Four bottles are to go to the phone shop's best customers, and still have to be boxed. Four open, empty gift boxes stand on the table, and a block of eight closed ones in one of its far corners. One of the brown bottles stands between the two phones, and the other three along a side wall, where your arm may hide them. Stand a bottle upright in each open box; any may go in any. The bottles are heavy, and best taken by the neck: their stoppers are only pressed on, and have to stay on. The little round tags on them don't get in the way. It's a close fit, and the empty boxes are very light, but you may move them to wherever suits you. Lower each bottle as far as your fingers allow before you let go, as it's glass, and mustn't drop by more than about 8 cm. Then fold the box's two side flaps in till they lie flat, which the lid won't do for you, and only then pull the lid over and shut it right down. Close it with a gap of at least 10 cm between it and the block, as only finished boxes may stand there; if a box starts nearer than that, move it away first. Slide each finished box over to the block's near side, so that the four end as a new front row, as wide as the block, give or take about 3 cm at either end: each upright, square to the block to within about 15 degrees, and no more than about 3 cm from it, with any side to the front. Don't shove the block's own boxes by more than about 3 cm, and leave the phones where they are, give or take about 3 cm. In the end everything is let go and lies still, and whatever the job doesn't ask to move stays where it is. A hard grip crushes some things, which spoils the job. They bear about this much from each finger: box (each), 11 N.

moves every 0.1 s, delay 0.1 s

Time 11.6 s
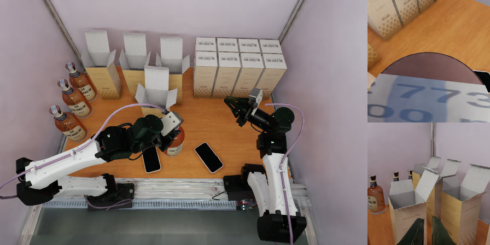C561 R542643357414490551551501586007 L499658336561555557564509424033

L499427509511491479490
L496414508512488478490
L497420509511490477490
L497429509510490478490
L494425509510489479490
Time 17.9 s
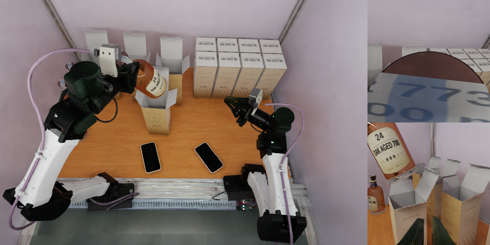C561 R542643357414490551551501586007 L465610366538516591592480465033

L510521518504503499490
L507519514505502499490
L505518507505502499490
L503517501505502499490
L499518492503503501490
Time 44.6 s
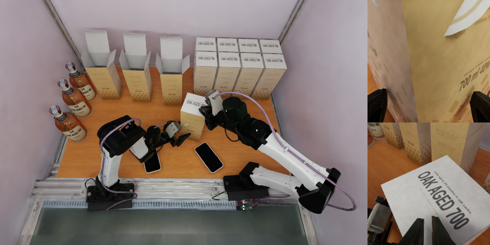C561 R523666361437545563572506569007 L510715366583515553553503415069

R521435489529481525500 L540506510496498500500
R521434486531480524500 L541507509496499501500
R521435482532479523500 L541507508496499500500
R517437479532479520500 L541508508496499501500
R514438476532479517500 L541508507496500501500
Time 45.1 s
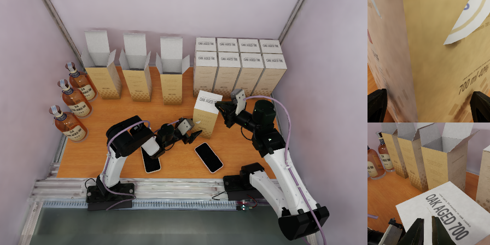C561 R538659364426519565567514573007 L524714370583515554554503416069

R505443474529480512500 L542508507496500501500
R500448474527482508500 L542508507496500501500
R495453475524485503500 L542509506496500501500
R494460478521489501500 L542510505496500501500
R495466482518492499500 L542511504495500501500
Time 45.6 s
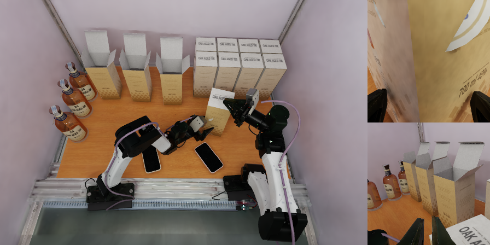C561 R543651361417498556555513582007 L538713374583514554555503416069

R496471485516495499500 L543511504495500501500
R498473487515497498500 L543511503495501502500
R498474489514497498500 L543511503496501502500
R499476490513498498500 L542512503496501502500
R499478492512499498500 L542512503496500502500
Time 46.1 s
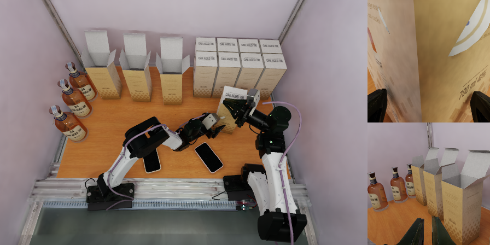C561 R542649359415494552551509585007 L553713377583514555555503416070

R499481494510500499500 L542512502496500502500
R500485496508500499500 L542512501495499502500
R500492499504500500500 L542512500495498502500
R500498501 L542513500495497502500
R501501502 L542514499495497502500
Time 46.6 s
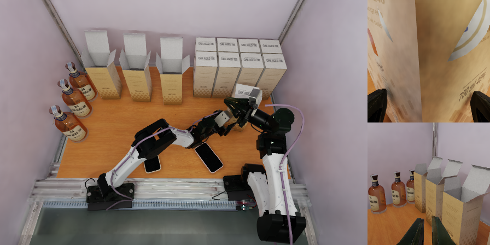C561 R542643356414490549550499587007 L567712381582513556556502417070

R501502502 L541515499495497502500
R501503503 L537515498495497502500
R501503502 L533516497495497503500
R501503502 L524516496496498503500
R500502502 L520516496496498503500
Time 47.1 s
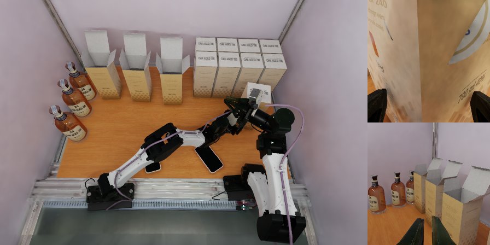C561 R542643357414490550550499587007 L580712383579513560560501420070

R500502501 L518517495496499503500
R500502501 L519516495496499503500
L515517495496500502500
L513517494496500502500
L513517494496500502500
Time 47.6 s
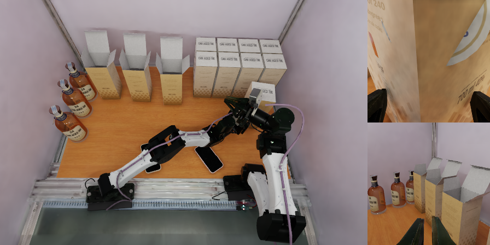C561 R542643357414490550550500587007 L585712384577514562562502422070

L515517494496500502500
L514516493496501502500
L512517493496501502500
L511517492496501503500
L510517492496501502500
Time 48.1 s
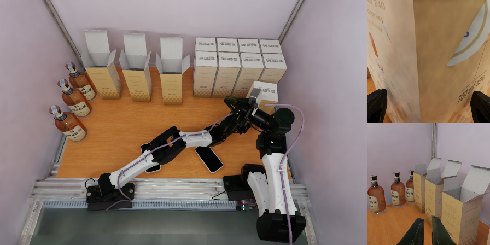C561 R542643357414490550550500587007 L587712385576514563563501423070

L509517492497501502500
L507517491497502502500
L507517491497502502500
L507517491497502502500
L507517491497502502500
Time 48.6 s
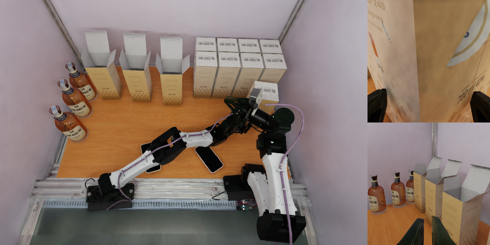C561 R542643357414490550550500587007 L588712385576514563564501423070

L506516492497502502500
L504516492497502502500
L503515492497502503500
L502515493497502503500
L502512493498502503500
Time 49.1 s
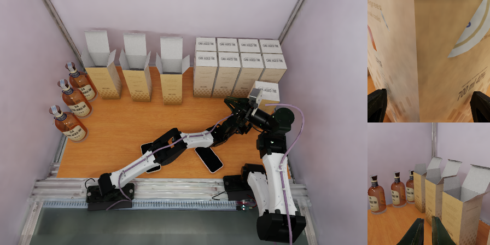C561 R542643357414490550550500587007 L589713385576514564564500423070

L502508494498502502500
L502505495499502502500
L502505495
L502504495
L502503496
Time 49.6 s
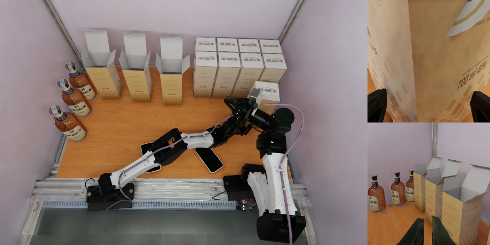C561 R542643357414490550550500587007 L589715384576516563564500423070

L502502497
L501501497
L501500498
hold
hold
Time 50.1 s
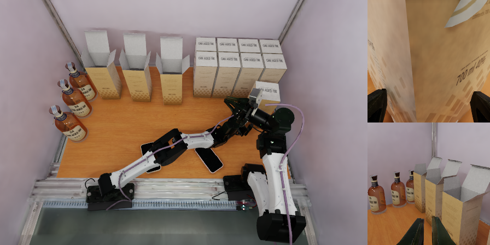C561 R542643357414490550550500587007 L589716383576518563564500423070

hold
L498498497
L495497495
L487493489499501501500
L480484486499500502500
L473460488500497499500
L479432505504494492500
L486427517507492489500
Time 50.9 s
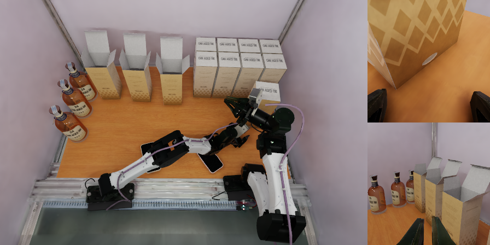C561 R542643357414490550550500587007 L585730371577533554557501418070

L481431517506491490500
L469444513505489493500
L457447508504488495500
L455437511505485492500
L468434518506486489500
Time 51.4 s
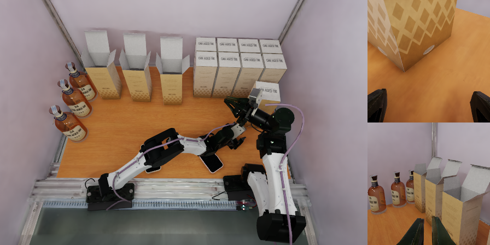C561 R542643357414490550550500587007 L577725366576537553556502417070

L466435523507483487500
L460442526506481488500
L448450524505478490500
L445448524505477490500
L460444527507480488500
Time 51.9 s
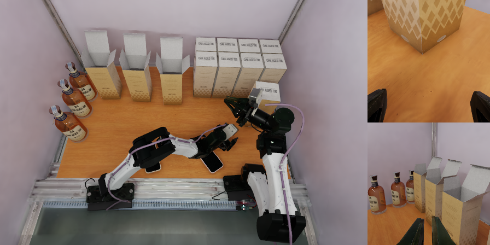C561 R542643357414490550550500587007 L565720363572539557562502421070

L460444526507480488500
R501501501499502500500 L456447526507479488500
R502501501499504500500 L445453523506477490500
R506503503497509500500 L442451523506476490500
R510503505497514499500 L443448524506476489500
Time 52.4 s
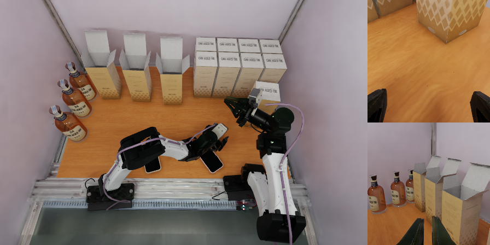C561 R542644357415491551551502586007 L551716362565539565570502428070

R514505508496520499505 L442449524506476489500
R517506510495524499505 L441453523506476490500
R520505511494528498509 L439457522506476491500
R523505512494530498506 L439460521506476492500
R525503513494532498509 L437462521505475492500
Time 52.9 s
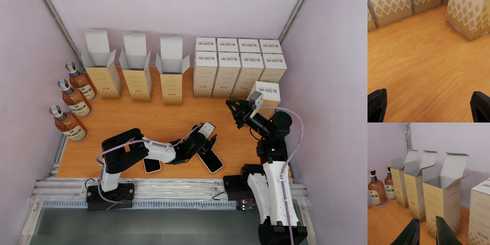C561 R546648360427496569568508573015 L535709360557538573578501438070

R527501513495533498506 L436463521505475493500
R530499513495534497509 L434466520505475494500
R533497513496535497506 L432469520505475495500
R536495512497536498509 L431472520504474496500
R537494512497536498505 L430473519504474496500
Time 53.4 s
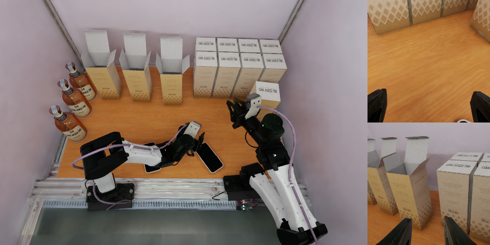C561 R550654363452508587587512547028 L519704359548537580586498449070

R538493512497536499509 L430474518504474497500
R538492512497537500506 L429476517504475497500
R537492511497537501509 L428478516504475498500
R536492509497536502505 L428479515503475499500
R537491508498536503509 L428480513503475499500
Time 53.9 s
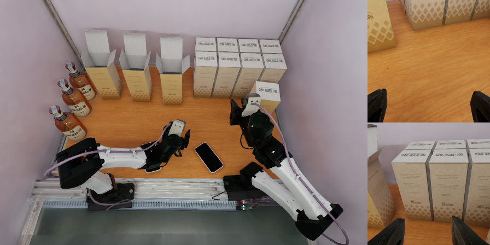C561 R557658368485519597599508514040 L502699358536537585592497462070

R536491507498536503506 L429481512503475499500
R533492506498534503509 L427484510503475500500
R531492505498533503505 L427486510503475501500
R530493504498533503509 L427486509503475502500
R529494503499532503506 L427486508503475502500
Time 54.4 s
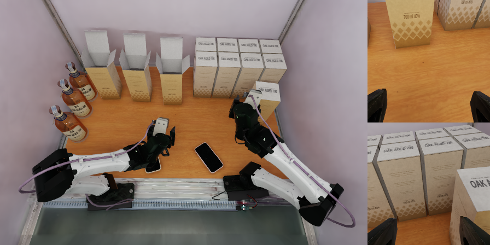C561 R566661372522527594597505476052 L484695357524539589597495476070

R529496502499532502509 L427487506503475502500
R530497501498532501505 L426488505503476503500
R530497500498532501508 L426489504503476503500
R530498499499532501505 L427489503503476504500
R527505497500528500507 L428490502503476504500
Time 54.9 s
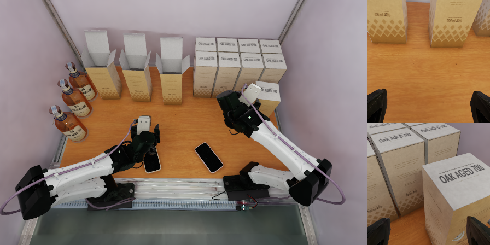C561 R572664377552535578583500445064 L466691357511540591599494491070

R526508494501524499500 L429490501502477504500
R521516494503517498500 L428491500502477505500
R517520496505512497500 L430491499501478504500
R512526497507507497500 L433492497501480505500
R510532499507505496500 L435493496500481505500
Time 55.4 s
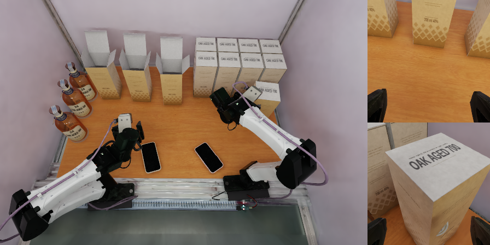C561 R578674376568538563569495428069 L446688356494541591599493510070

R507532503508503497500 L437492495500482506500
R506530506510503498500 L438492495499483506500
R505530508510503498500 L440490494500484506500
R504530508509502497500 L442488494500485506500
R503531509509502496500 L444484494501486505500
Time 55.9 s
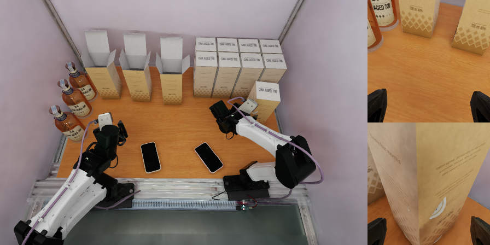C561 R581692375570537562568495427069 L426687354478544587596494527070

R503531508509502496500 L445482495501487505500
R503530509509502497500 L446479495502487505500
R503529509510502497500 L448474495503488505500
R504525509510502497500 L449472496504489506500
R503522509510502498500 L449472496503489506500
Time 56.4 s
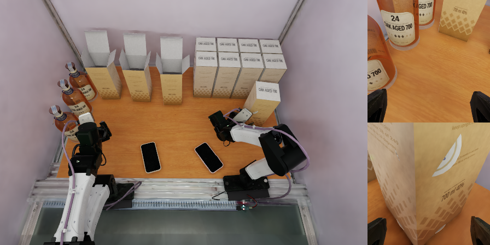C561 R582710376570534562568493427069 L408687351464548580590496543070

R502511509510502498500 L451474497503489506500
R501502509510503499500 L456474498504490507500
R501495507509503499500 L461472499505491508500
R502492505507503498500 L470471500506493509500
R504492502506503497500 L471470500507493509500
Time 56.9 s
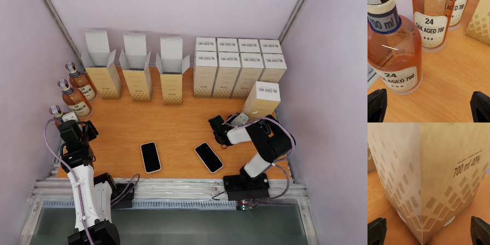C561 R581717377570532564568497427069 L394686349458553574586496552070

R505492501504503497500 L471470499507493509500
R505493500503503496500 L469470497507491509500
R505493500502503496500 L470470497506491510500
R505493499502503496500 L473471497506491510500
R504493500502502497500 L474471497506492510500
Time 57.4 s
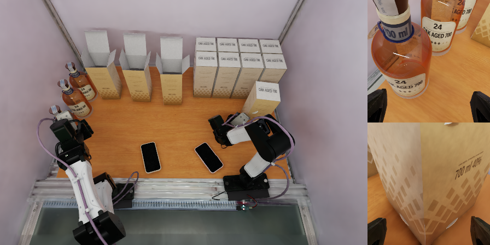C561 R582717378570530565568499427069 L390685349457553573585496553070

R502494500502501498500 L473472496506491510500
R501496500 L472471496506491510500
R500498500 L473472496506491510500
L476472496506492510500
L478472496506492510500
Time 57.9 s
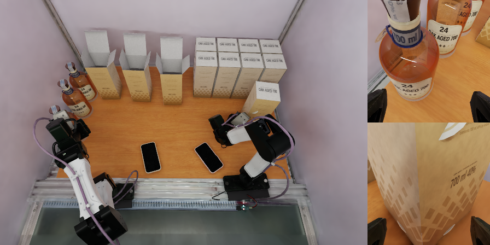C561 R583715378572527564567498425069 L387685349456553572584496555070

L480472496506492510500
L480472496506492511500
L480473496506492510500
L480474496506492510500
L482476496505493509500
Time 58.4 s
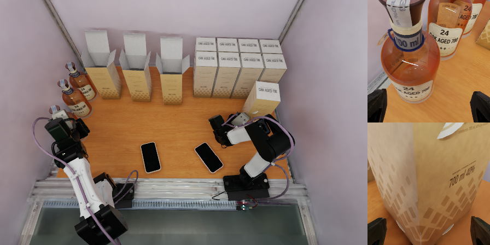C561 R583715378572527564567498426069 L386683349454551573583496555070

L486483496503494507500
L492492497501496504500
L496498498500498502500
L499501498
L501502499
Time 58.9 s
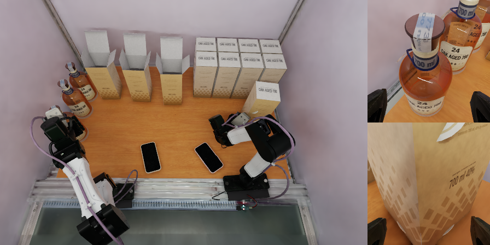C561 R583715378572526564567499425069 L382678349447545572580500559070

L501502499
L502503500
L502503500
L502503500
L502503500
L502503500
L501503500
L501503500
L501503500
L501503500
L501503499
L500503499
L501503499
L498504502
L496505505
L489509513
L483511520
L478514527
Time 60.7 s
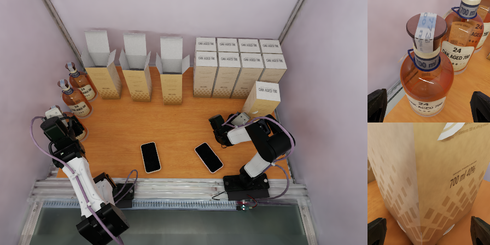C561 R583715378572527564567499426069 L381679349447546571580501560070

L477513528
L482506522504500503500
L484501520505500503500
L486497518505501504500
L486500518504501503500
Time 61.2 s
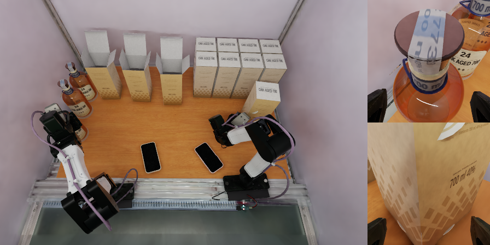C561 R583715378572527564567499426069 L374685357447549569580501561070

L490499514503501502500
L492496513504501503500
L493494512504501503500
L492494512504501503500
L492496512503501502500
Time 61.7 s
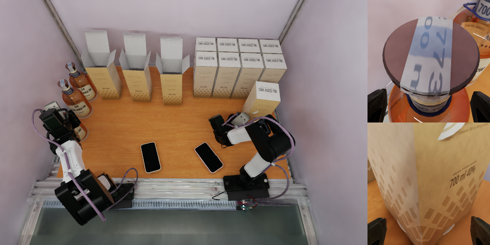C561 R583715378572527564567499426069 L371688361447549569579501561070

L493494511504501503500
L493493511504501503500
L493492511504501503500
L494492510504501503500
L496491508504501502500
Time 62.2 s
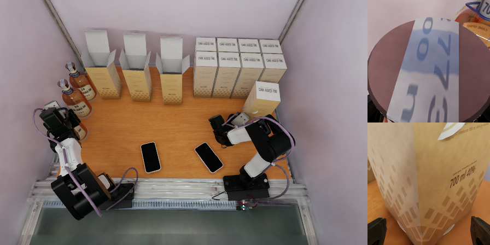C561 R583715378572527564567499426069 L369690363447549569579501561070

L497489507504501503500
L497489506504501503500
L497489506503501502500
L498490505503501502500
L498491505503501502500
